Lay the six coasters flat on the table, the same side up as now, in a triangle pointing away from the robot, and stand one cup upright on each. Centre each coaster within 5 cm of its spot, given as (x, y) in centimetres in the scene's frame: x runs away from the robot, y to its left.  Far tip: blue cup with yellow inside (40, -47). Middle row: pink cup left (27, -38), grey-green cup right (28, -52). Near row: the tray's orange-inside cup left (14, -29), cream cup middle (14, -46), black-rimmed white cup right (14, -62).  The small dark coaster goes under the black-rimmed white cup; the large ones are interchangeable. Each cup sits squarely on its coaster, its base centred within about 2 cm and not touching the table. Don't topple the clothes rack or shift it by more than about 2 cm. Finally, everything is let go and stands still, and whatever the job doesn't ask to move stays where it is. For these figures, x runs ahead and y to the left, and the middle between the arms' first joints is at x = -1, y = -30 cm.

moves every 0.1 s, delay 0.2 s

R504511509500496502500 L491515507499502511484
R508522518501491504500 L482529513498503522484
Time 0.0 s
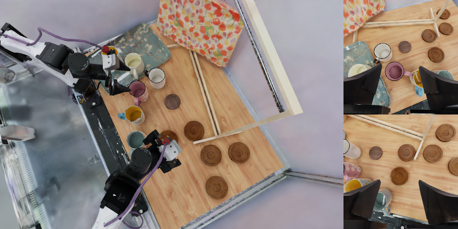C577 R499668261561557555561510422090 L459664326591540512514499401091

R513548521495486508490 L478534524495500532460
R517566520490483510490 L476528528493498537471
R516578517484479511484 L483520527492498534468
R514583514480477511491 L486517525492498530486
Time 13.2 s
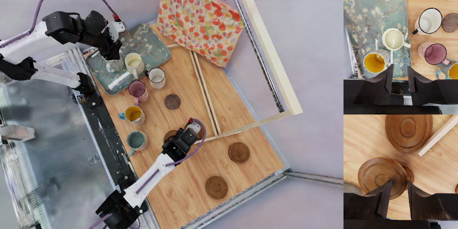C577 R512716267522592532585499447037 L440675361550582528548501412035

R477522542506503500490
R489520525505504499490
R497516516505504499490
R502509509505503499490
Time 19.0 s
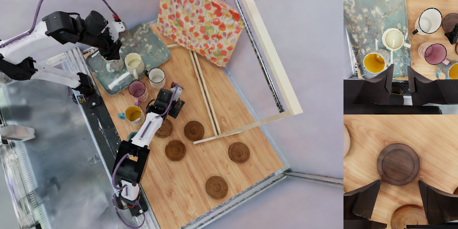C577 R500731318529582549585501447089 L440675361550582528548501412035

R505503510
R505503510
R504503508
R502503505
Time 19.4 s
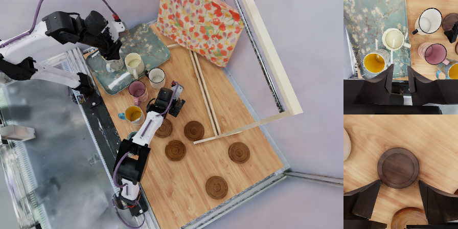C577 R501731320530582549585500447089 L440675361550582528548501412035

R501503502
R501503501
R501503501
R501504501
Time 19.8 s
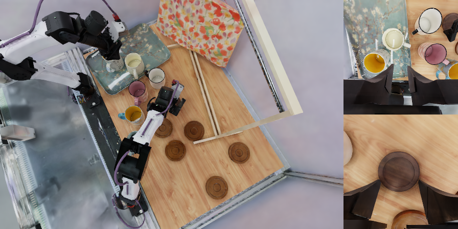C577 R501731321531581549585500447089 L440675361550582528548501412035

R500503501
R500503499
R499503498
R499503498
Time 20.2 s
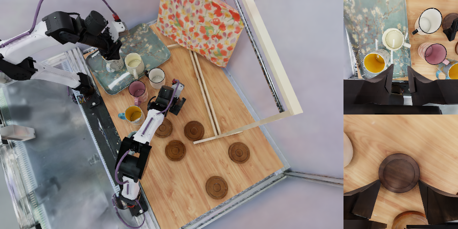C577 R502731322530582549585500447089 L440675361550582528548501412035

R498503498
R498503498
R498503498
R498503498
R498503498
R498503498500500501460
R498503498500500501460
R498503498500500501460
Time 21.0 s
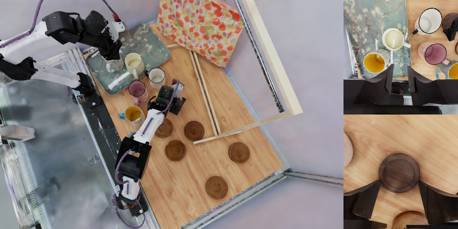C577 R502731322530582549585500448088 L440675361550582528548501412035

R498503498500500501460
R498503498500500501460
R498490498497500502490
R498478497495500503490
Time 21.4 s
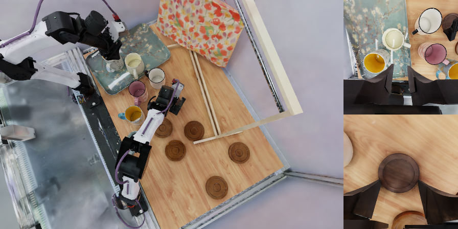C577 R502731322530582549585500448086 L440675361550582528548501412035

R500457487497500503490
R504438479501500500490
R508433454505501498490
R512426436510501495490
R512439417510501494490
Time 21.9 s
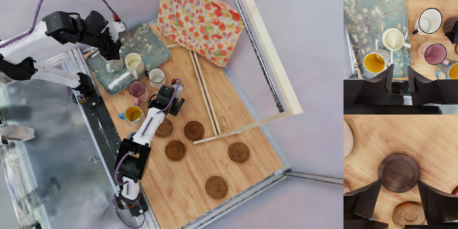C577 R499728317523587543586502449086 L440675361550582528548501412035

R512455412508500494490
R510474414506498495490
R509485417505497495490
R506489418505496496490
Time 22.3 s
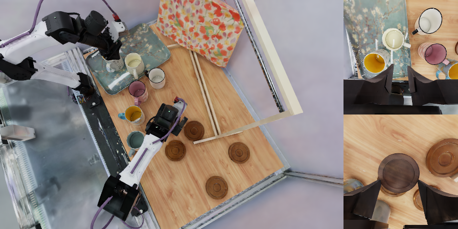C577 R500715289524586545584505446086 L440675361550582528548501412035

R503489418505495496490
R496490418504494497490
R489493418504493497490
R479495420503492497490
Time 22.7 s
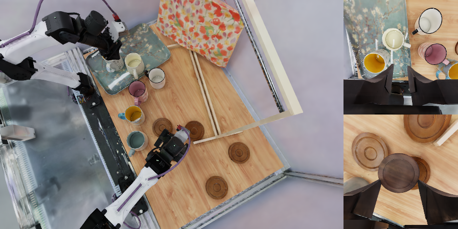C577 R502715260523585547583508444086 L440675361550582528548501412035

R472497422503492497490
R473503432502492493490
R475512439501491490490
R484524457498490489490
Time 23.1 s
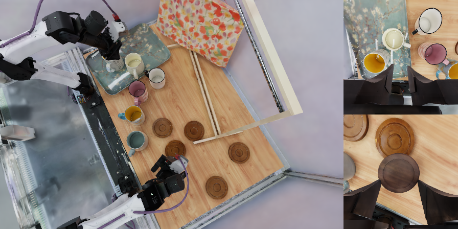C577 R498715233526583549580510441086 L440675361550582528548501412035

R494531472496489489490
R501528489496488490490
R506523496497490491490
R511512497498494491490
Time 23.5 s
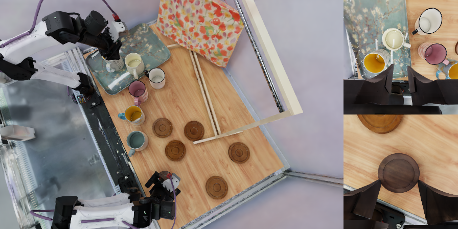C577 R492723218529583548581506441086 L440675361550582528548501412035

R512507498499496492490
R511502499500498493490
R509500499500498494490
R508498500500499494514
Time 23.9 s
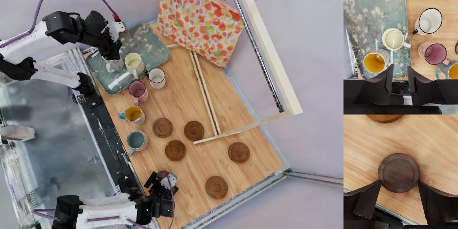C577 R491729217527583549584505446086 L440675361550582528548501412035

R509496499500499494505
R508496499500499494505
R508496499500499495500
R508496499499499494500
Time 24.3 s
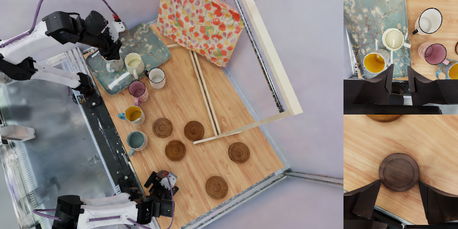C577 R491730217527583549584505447089 L440675361550582528548501412035

R507497500499499495500
R505497500499499497500
R503498500
hold
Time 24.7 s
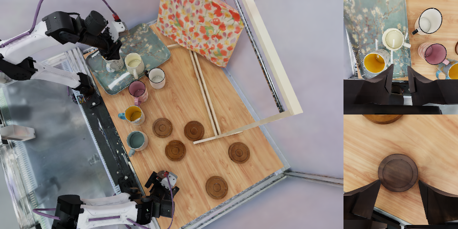C577 R492730217529582549585502447089 L440675361550582528548501412035

hold
R495489498497500502500
R490478496495501504500
R489463508490500501487
R491453520486500497487
R483452544487499496471
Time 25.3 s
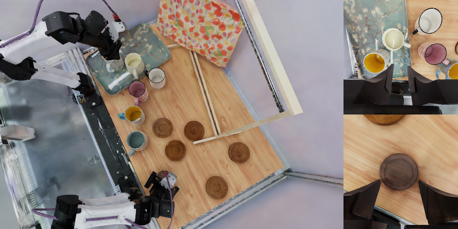C577 R492728217529582549585501448089 L440675361550582528548501412035

R479454554489504497480
R474460561490507500466
R474462564491510500478
R476468565492512499481
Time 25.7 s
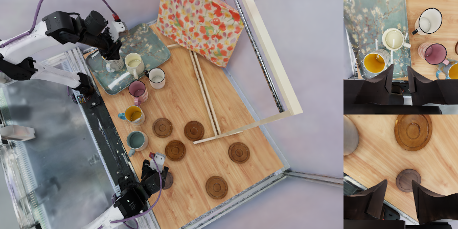C577 R484711236525584548595489471056 L440675361550582528548501412035

R477470567494511498495
R483481559498511497500
R487489552501509497500
R495504529501509497500
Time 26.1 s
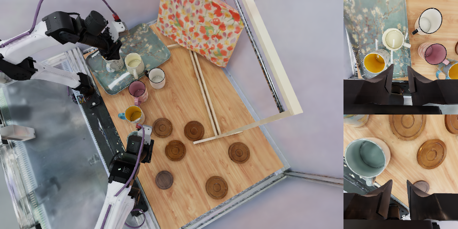C577 R472704258518590539597489479034 L440675361550582528548501412035

R501513513501508497500
R505508506502508497500
R506505502502506496500
R506501502502505496500
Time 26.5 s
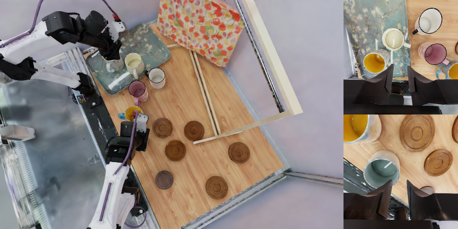C577 R468706267518591536597490476034 L440675361550582528548501412035

R507500502501505496500
R506500501501505496500
R506499500501505496500
R506500500501504496500
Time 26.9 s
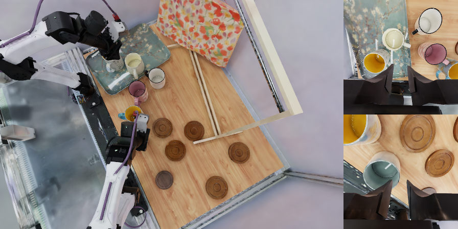C577 R468707267519591537596490475034 L440675361550582528548501412035

R504500500500503497500
R503500499
hold
hold
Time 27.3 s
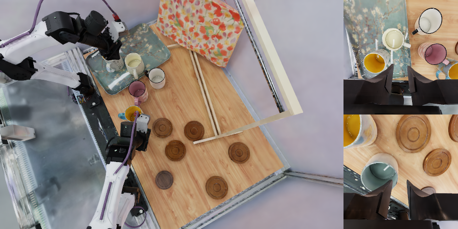C577 R469707268523590537595487471034 L440675361550582528548501412035

hold
hold
R499511507502499500500
R500522514505499500500
R499532512504499500500
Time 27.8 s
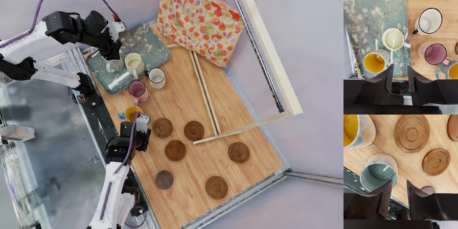C577 R469707268524590537595487471034 L440675361550582528548501412035

R499535508502499500500
R499526506502499500500
R500520504501500500500
R500511503
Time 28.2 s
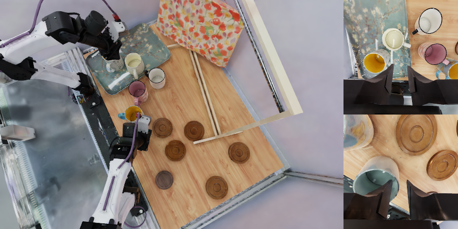C577 R469717268524590537595487471034 L440675361550582528548501412035

R500507501500500501500
R500504500500500501466
R500503500500500501466
R500502500500500501478
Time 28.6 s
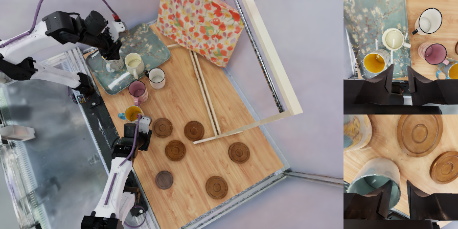C577 R469720268524590537595487471028 L440675361550582528548501412035

R498503498499499501495
R498503498499499501494
R498503498499499501495
R498490493495499502495
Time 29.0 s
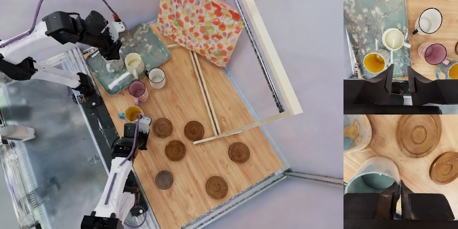C577 R469720269525589537595486470006 L440675361550582528548501412035

R498478488492499502495
R505457487493501503495
R512436492497503503495
R534433497505505503495
R553438494509507502495
R571458482508508500495
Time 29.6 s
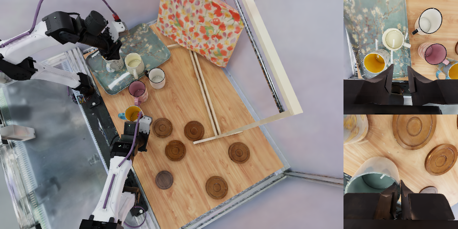C577 R471712266524593530594486469006 L440675361550582528548501412035

R577473478506506498495
R572484481505503497495
R566490487505501496494
R552493496505498496494
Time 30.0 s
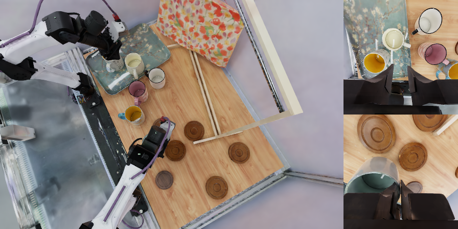C577 R494703259528592528587488452006 L440675361550582528548501412035

R542494501505497496495
R527488507506495496495
R518484512507495496495
R512481514508495495495
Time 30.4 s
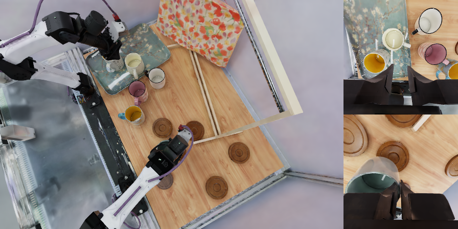C577 R508707251529593523585487448006 L440675361550582528548501412035

R510480515508496495495
R510481514508497496495
R510481513507498496495
R509483511507498496495
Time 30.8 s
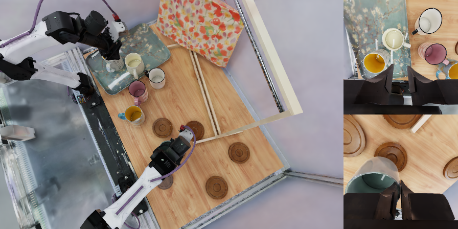C577 R509707252529593524586486450006 L440675361550582528548501412035

R507488507505499497495
R503494502503500498495
R500496500
R500496500
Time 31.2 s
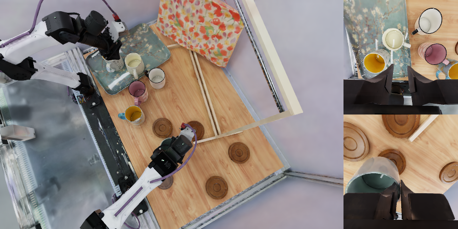C577 R511704255530591530586487451006 L440675361550582528548501412035

R500497500
hold
hold
hold
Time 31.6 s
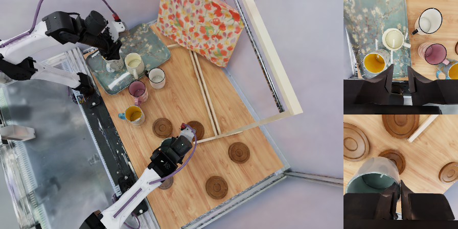C577 R511703255531590531586487451006 L440675361550582528548501412035

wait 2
R512511499501501499495
R524521498503502497495
R525534495502503498495
R518546492499503500495
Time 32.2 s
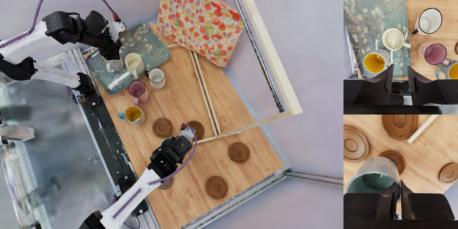C577 R513702255533589532586486450006 L440675361550582528548501412035

R505547494497500503495
R498541496497499504495
R497530497498499503495
R498524498498499502494
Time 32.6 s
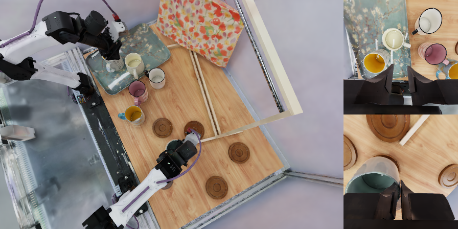C577 R518712253535588531583486447006 L440675361550582528548501412035

R497522497498499503494
R496523496497499503495
R495522495497499504495
R494521494496500504495
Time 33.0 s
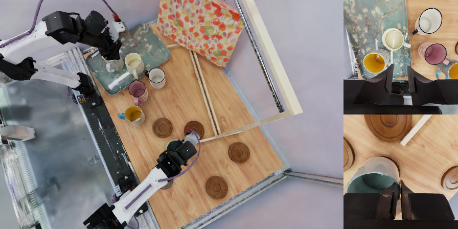C577 R518715253536588532583485447006 L440675361550582528548501412035

R494519495496500504524
R494517495497500504524
R494517494496500504522
R492518492495500505500
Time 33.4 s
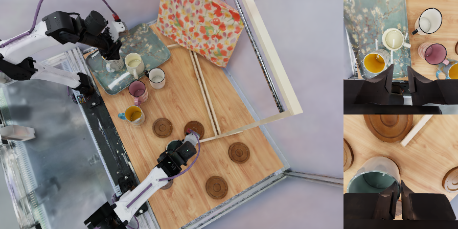C577 R518716253535588532584486447007 L440675361550582528548501412035

R491519491495500506500
R490519491494500506500
R490518491495500506500
R485503486493500508500
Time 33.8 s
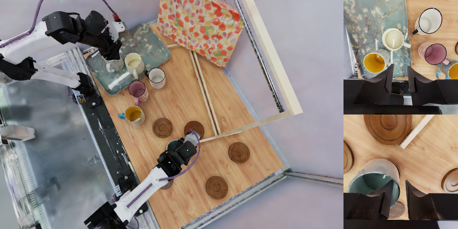C577 R519716254536587533583485447029 L440675361550582528548501412035

R482484483492500509500
R487461488495500506500
R495441495499500502500
R509444494503502499505
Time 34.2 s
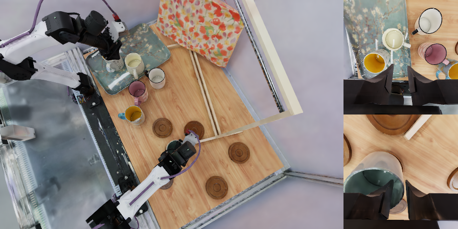C577 R515719251530591528585488448029 L440675361550582528548501412035

R520454489505504498505
R537480473504510500514
R550497462504514501511
R562513454505518502523
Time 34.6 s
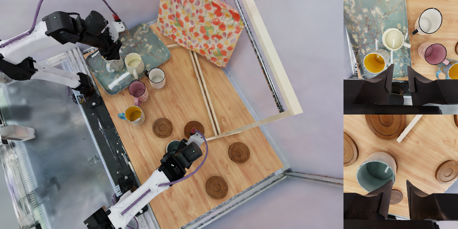C577 R520704250533590530582489444035 L440675361550582528548501412035

R569522452506521502516
R571524455507521500520
R573524458507521498510
R564525466506518496507
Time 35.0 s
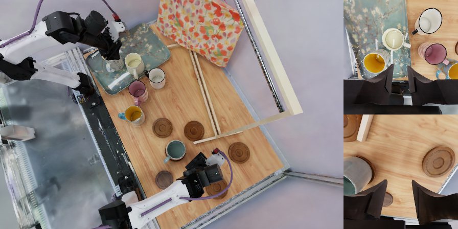C577 R537712232533592523566495425060 L440675361550582528548501412035

R554525473506515495500
R536522486505510496500
R525519495504506496500
R517511502503503496500
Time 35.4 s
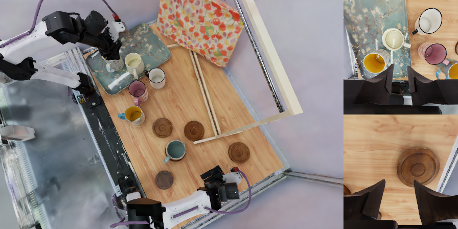C577 R552723220534592519552499415067 L440675361550582528548501412035

R512508504503502496500
R506507503502502498500
R502508503
R500510502
